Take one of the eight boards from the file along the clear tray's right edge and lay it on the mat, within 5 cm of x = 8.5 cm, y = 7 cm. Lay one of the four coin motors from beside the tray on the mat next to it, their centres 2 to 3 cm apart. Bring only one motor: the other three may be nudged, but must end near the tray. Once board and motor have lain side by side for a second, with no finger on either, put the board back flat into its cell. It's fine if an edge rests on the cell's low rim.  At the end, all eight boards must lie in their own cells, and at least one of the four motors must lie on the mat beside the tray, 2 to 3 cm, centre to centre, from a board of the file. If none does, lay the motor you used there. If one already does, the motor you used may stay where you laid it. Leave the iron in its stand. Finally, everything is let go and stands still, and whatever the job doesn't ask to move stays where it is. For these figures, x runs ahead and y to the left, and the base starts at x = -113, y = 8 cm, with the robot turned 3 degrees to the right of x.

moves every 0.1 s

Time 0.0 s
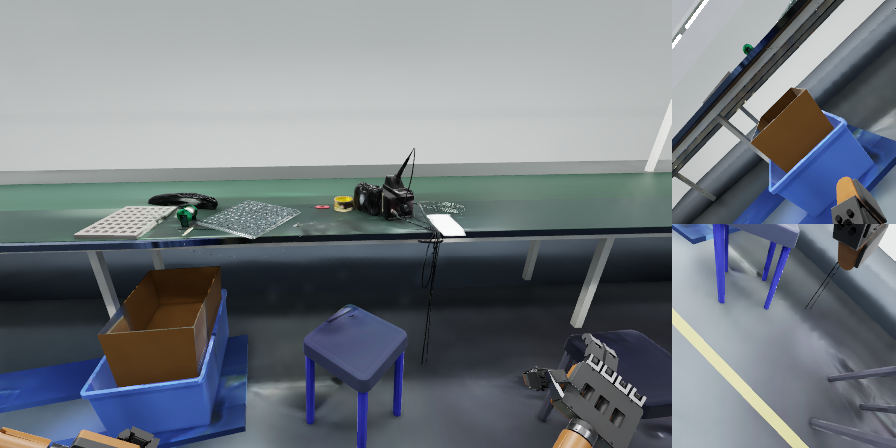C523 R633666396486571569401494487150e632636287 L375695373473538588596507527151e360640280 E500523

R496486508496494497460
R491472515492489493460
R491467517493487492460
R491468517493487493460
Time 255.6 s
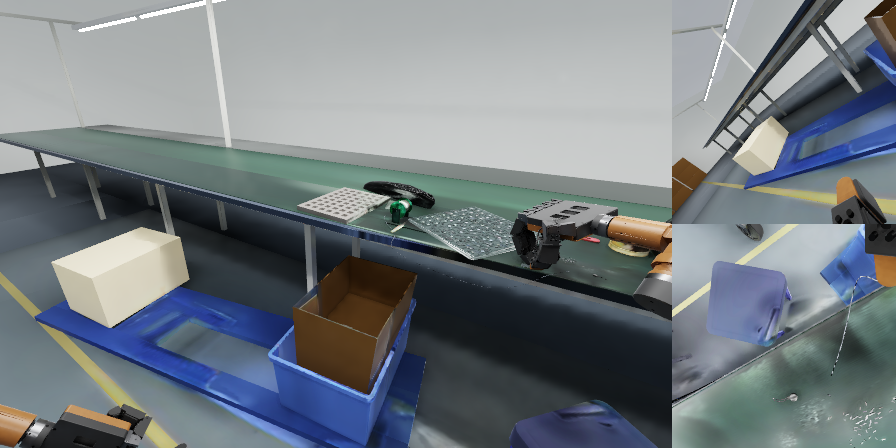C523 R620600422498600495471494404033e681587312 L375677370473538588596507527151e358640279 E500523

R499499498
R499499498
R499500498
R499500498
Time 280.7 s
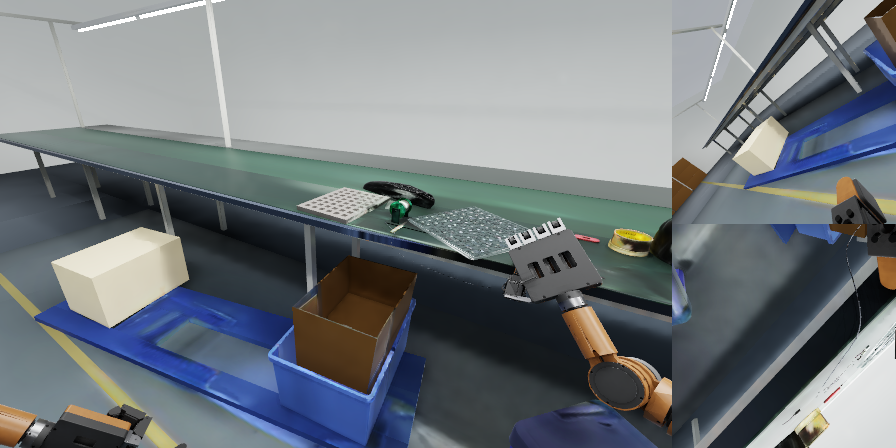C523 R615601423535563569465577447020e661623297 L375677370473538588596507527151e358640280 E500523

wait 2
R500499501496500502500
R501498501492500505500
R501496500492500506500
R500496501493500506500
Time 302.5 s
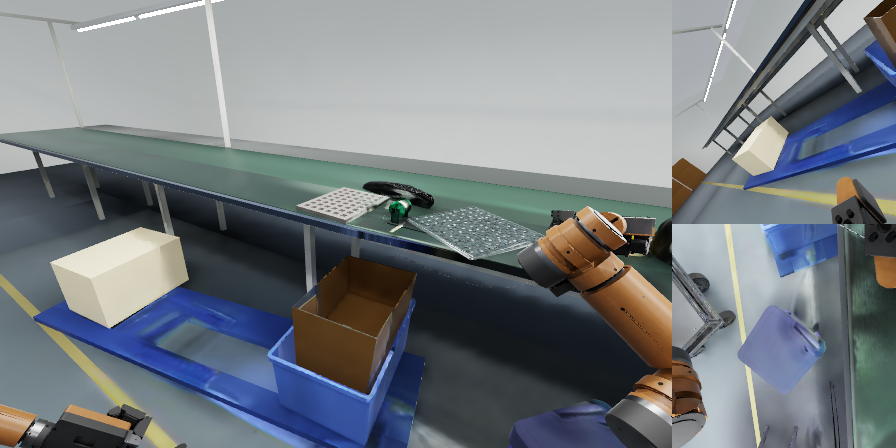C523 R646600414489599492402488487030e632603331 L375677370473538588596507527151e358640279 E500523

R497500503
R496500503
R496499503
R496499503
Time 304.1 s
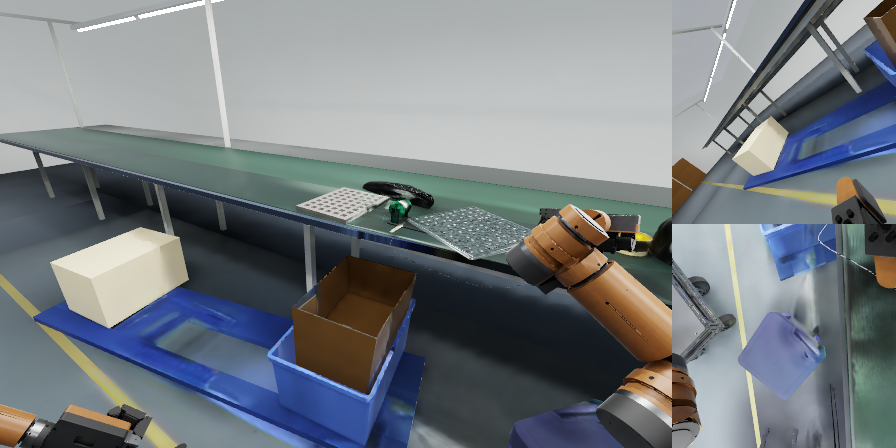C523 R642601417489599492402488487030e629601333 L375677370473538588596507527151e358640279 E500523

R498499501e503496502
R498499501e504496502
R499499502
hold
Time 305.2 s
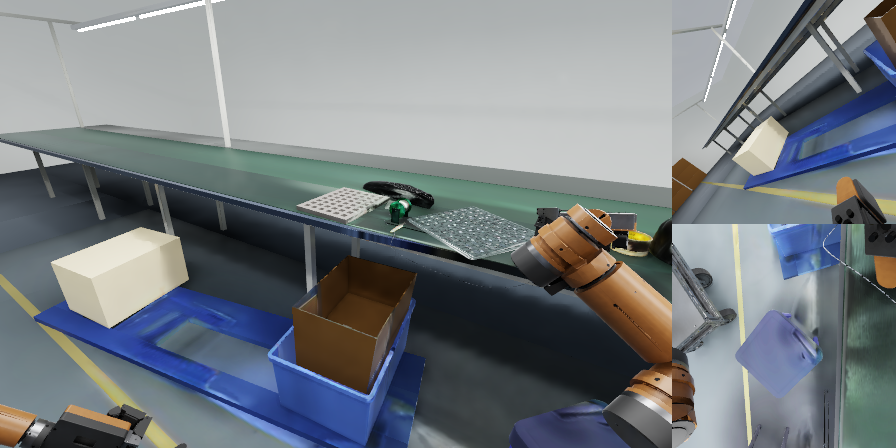C523 R639600419489599491404487476030e632601332 L375677370473538588596507527151e358640280 E500523

R490500506500487500500
R494500504500492500500
R494500504
R489500506
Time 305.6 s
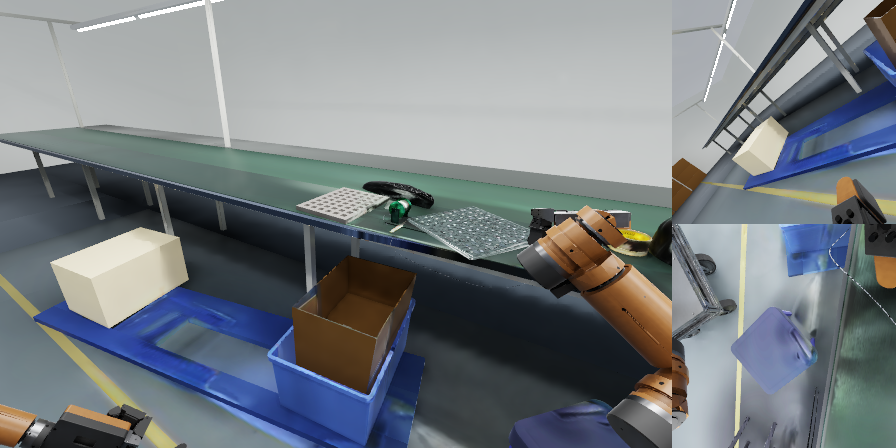C523 R636601421490599489406487467030e633602332 L375677370473538588596507527151e358640279 E500523

R487500506
R489500505
R490499505
R488499506
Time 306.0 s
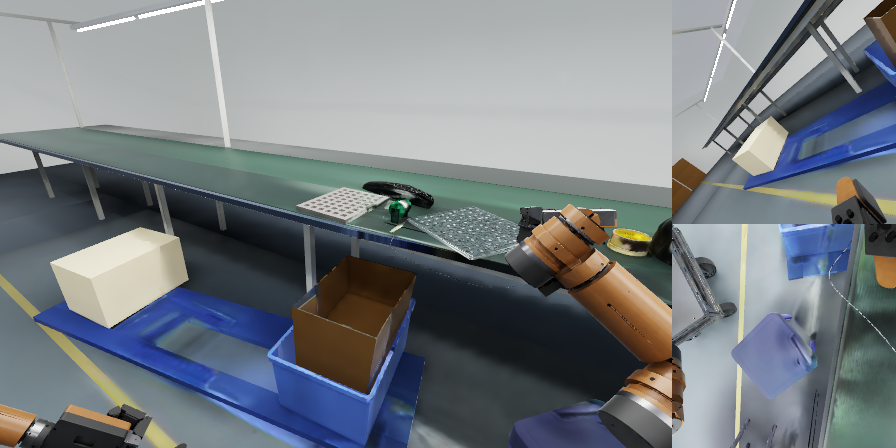C523 R631601424490599489406487467030e629601333 L375677370473538588596507527151e358640279 E500523

R487500506
R487500506
R491499505
R491499505
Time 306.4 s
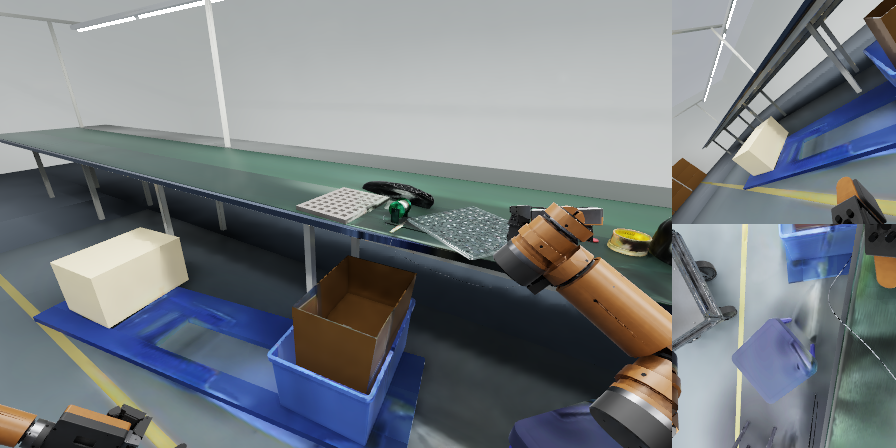C523 R626601426490599489406487467030e625599334 L375677370473538588596507527151e358640279 E500523

R488500506
R488500505
R490499505
R491499505
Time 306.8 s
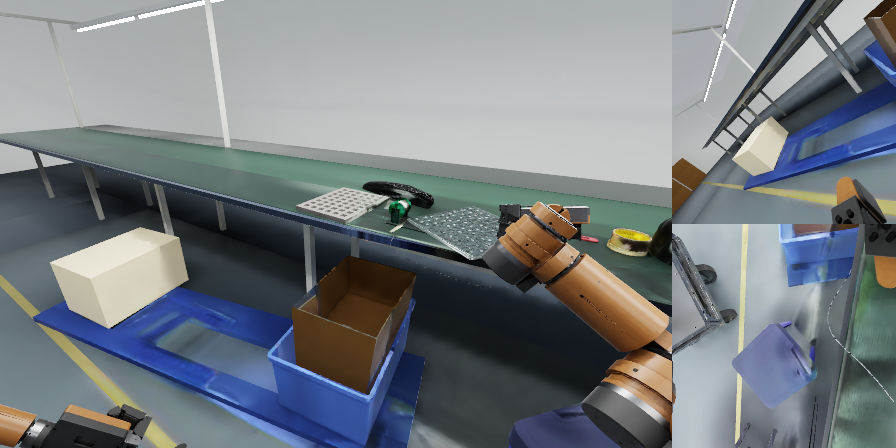C523 R621600429490599489406487467030e622597335 L375677370473538588596507527151e358640279 E500523

R495500503
R495500502
R493500503
R493499504
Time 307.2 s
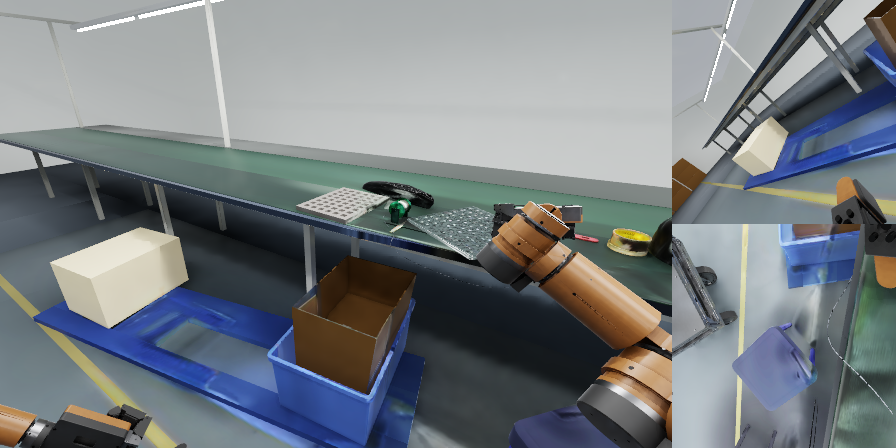C523 R619601430490599489406487467030e620596335 L375677370473538588596507527151e358640279 E500523

R494499503
R494500503
R495500503
R496499502
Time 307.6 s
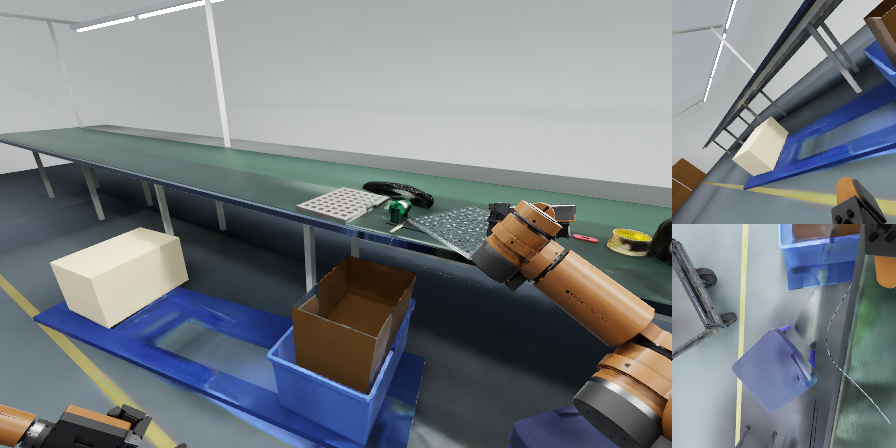C523 R616601431490599489406487467030e618594336 L375677370473538588596507527151e358640279 E500523

R496499502
R497500501
R498500501
R497499502
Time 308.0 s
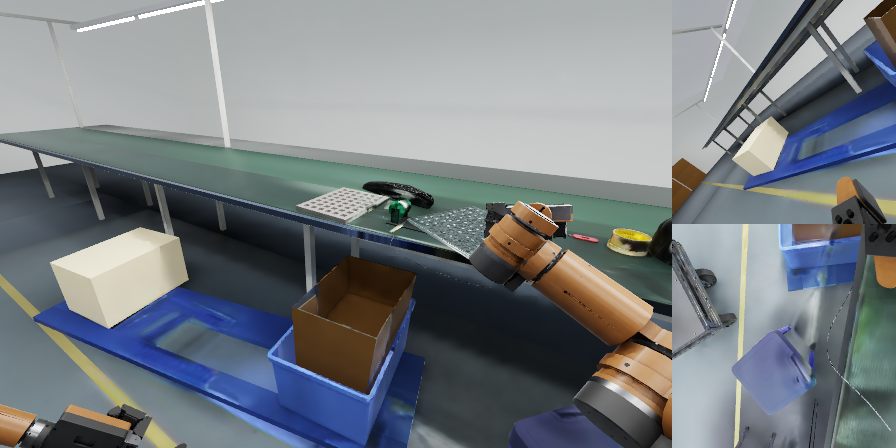C523 R615601432490599490406487467030e618594336 L375677370473538588596507527151e358639279 E500523

R497499502
R497499501
R498500501
R498499501
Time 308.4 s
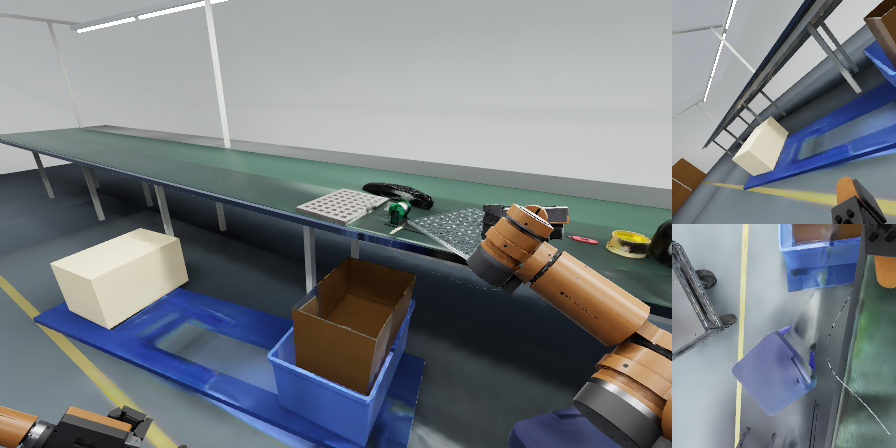C523 R616603433490599490406487468030e619595336 L376679373474538588596507526151e359641282 E500523

R498499501
R498499501
R498499501
R498500501
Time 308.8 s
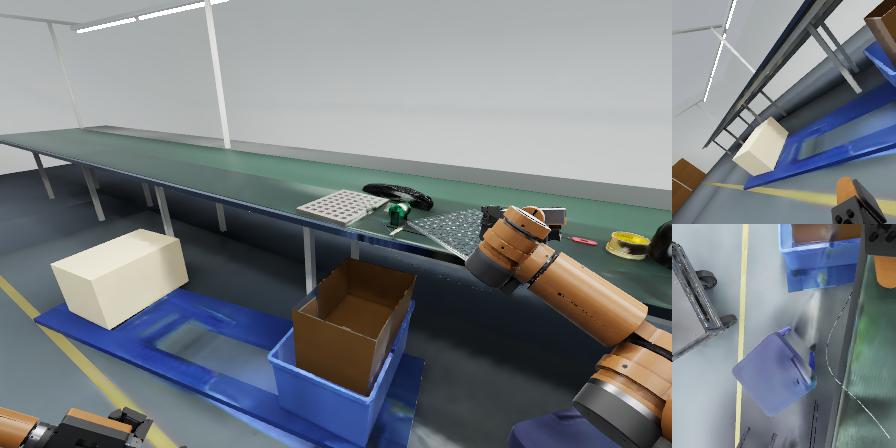C523 R615604433490599490406487468030e618595336 L376680373474538588596507526151e359641282 E500523

R498499501
R498499501
R498499501
R498498501
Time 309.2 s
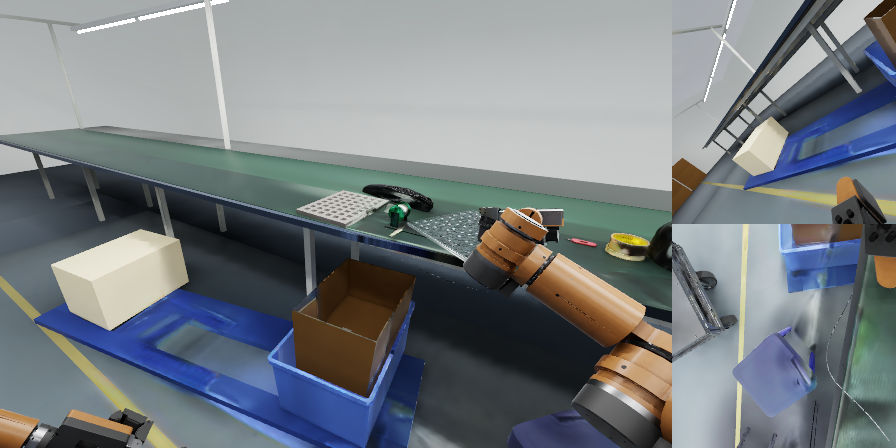C523 R614605434490599490406487468030e618595336 L376681373474538588596507526151e359641282 E500523

R498500501
hold
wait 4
R499499501
R498499501
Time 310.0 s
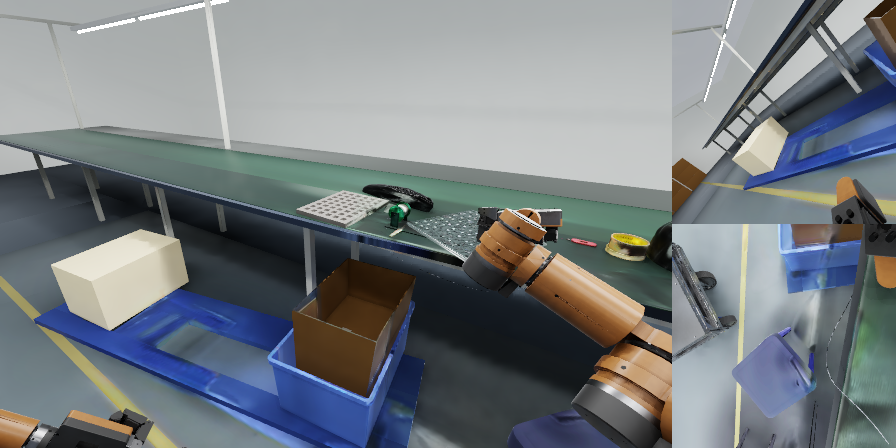C523 R614605434490599490406487468030e618595336 L376681373474538589596507526151e359641282 E500523

R498500501
R497499501
R497499501
R498499502
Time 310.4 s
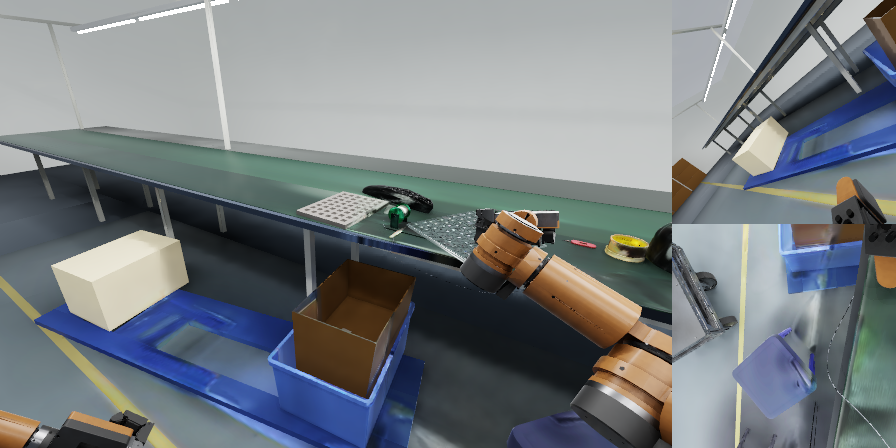C523 R614607438490599490407487467030e619595340 L378683374472538588596507527151e362641282 E500523

R499499501
R498498501
R498499501
R498499501
